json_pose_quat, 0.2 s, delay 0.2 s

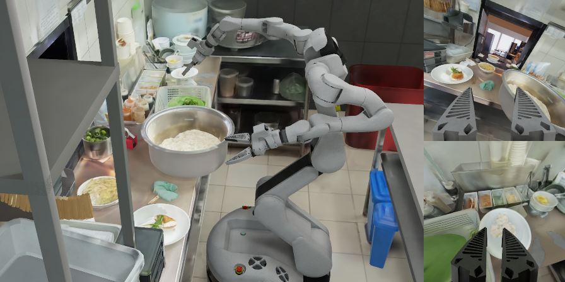R 540 -616 186, 58 -15 -80, -24 -97 0, 43. L 219 260 239, 93 0 -36, 12 -94 32, 119. Base. Camera 66 2137 1491, 10 -84 -54, -99 -12 0
{"right": {"position": [0.540, -0.616, 0.186], "rotation": [0.041, 0.941, -0.114, 0.315], "gripper": 0.043}, "left": {"position": [0.219, 0.260, 0.239], "rotation": [0.100, 0.812, 0.144, 0.557], "gripper": 0.119}, "base": [0.000, 0.000, 0.000]}

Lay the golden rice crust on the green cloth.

{"right": {"position": [0.537, -0.610, 0.214], "rotation": [0.043, 0.937, -0.120, 0.324], "gripper": 0.044}, "left": {"position": [0.235, 0.239, 0.236], "rotation": [0.119, 0.824, 0.075, 0.549], "gripper": 0.108}}
